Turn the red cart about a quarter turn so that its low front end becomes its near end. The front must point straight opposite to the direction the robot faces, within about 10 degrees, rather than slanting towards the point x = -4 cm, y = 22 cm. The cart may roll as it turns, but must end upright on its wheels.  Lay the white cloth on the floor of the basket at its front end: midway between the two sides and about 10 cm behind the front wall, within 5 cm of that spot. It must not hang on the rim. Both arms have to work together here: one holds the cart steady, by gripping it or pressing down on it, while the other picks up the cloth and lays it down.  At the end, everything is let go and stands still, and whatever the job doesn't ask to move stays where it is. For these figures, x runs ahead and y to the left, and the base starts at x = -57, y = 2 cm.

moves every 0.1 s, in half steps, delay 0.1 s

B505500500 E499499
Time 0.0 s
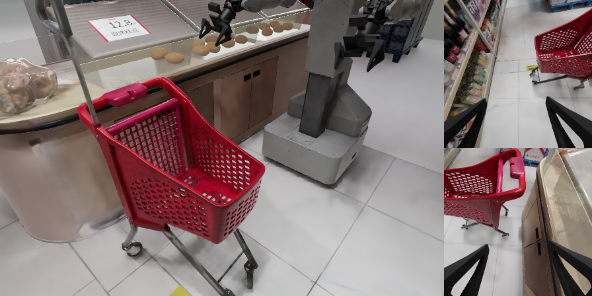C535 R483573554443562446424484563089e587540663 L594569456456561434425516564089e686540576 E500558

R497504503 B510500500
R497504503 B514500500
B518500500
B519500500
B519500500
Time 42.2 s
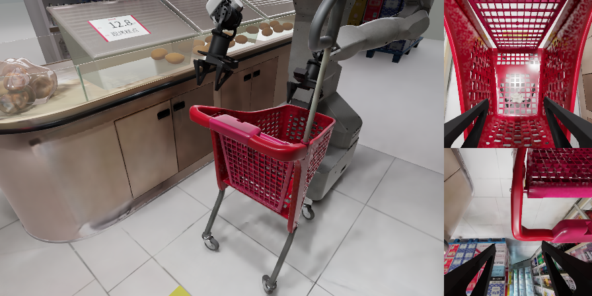C535 R487586461471589464578500437069e495527589 L570616491463582457424500565083e687556561 E500558

R500504500
R500504500
R500504500
R500504500
R500504500 L502504499
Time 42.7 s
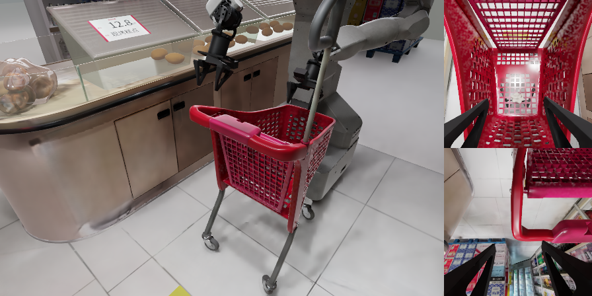C535 R487586461471589464578500437069e495527589 L570616491463582457424500565083e687556561 E500558

hold
hold
R500504500
hold
hold
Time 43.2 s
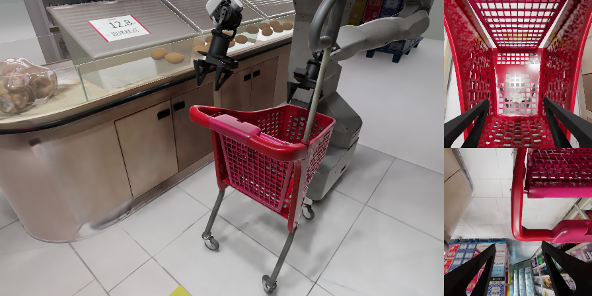C535 R487586461471589464578500437069e495527589 L570616491463582457424500565083e687556561 E500558

hold
hold
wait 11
L500504500
done
